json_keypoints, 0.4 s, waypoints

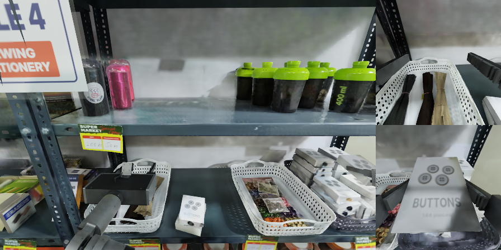R 575 -560 207, 93 -1 -36, -1 -100 1, 72. L 611 169 198, 99 -4 -14, -4 -100 0, 92. Base. Camera 129 0 516, 94 0 -33, 0 -100 -1
{"right": {"points": [462.9, -558.6, 250.0, 575.3, -513.4, 206.8, 574.7, -605.8, 207.4]}, "left": {"points": [492.0, 173.7, 215.0, 608.4, 112.9, 197.9, 612.9, 224.9, 197.5]}, "base": [0.0, 0.0, 0.000]}

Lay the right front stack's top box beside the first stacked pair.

{"right": {"points": [457.8, -550.7, 252.2, 570.4, -525.4, 210.3, 570.1, -577.3, 210.2]}, "left": {"points": [492.0, 173.6, 215.0, 608.4, 112.8, 197.9, 612.9, 224.7, 197.5]}}
